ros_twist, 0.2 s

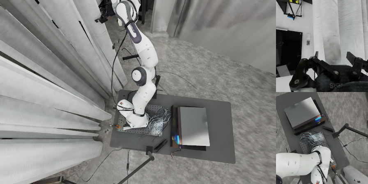R 640 333 1435, -8 90 -43, -100 -8 1, 88. Camera -161 -72 2228, 30 4 -95, 12 -99 0

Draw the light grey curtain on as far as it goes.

twist: {linear: {x: 0.005, y: -0.059, z: 0.053}, angular: {x: 0.00, y: 0.00, z: 0.00}}
gripper: {position: 0.087}
